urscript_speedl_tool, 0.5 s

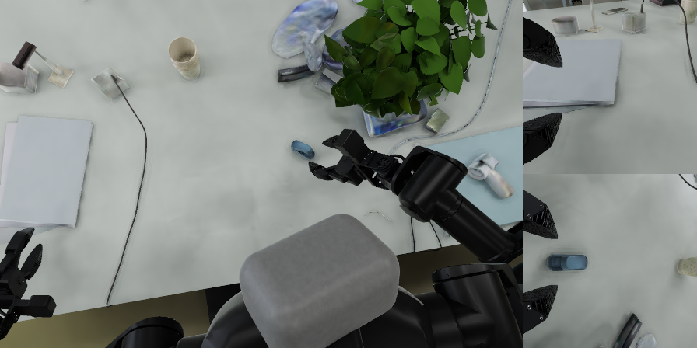R 150 1053 240, -53 77 37, 57 0 82, 61. L -582 1062 19, 6 64 77, -5 77 -64, 60. Camera 1130, 0 98 17, 100 0 0

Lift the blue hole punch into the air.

speedl(in_tool([-0.024, 0.005, 0.062, 0.02, -0.01, -0.02]), a=5) # right
rq_move(103) # right
speedl(in_tool([0.000, 0.000, 0.000, 0.00, 0.00, 0.00]), a=5) # left
rq_move(89) # left
